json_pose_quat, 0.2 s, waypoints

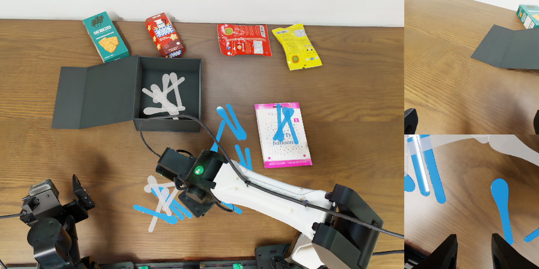R 160 -30 89, -3 -4 -100, 61 -79 2, 28. L 211 304 135, 89 25 -39, 30 -95 8, 90. Camera 31 45 924, 33 -10 -94, -11 -99 7
{"right": {"position": [0.160, -0.030, 0.089], "rotation": [0.015, 0.946, 0.325, -0.019], "gripper": 0.028}, "left": {"position": [0.211, 0.304, 0.135], "rotation": [0.051, -0.821, -0.149, -0.549], "gripper": 0.090}}

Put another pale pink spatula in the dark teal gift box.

{"right": {"position": [0.167, 0.017, 0.097], "rotation": [0.004, 0.961, 0.275, -0.010]}}
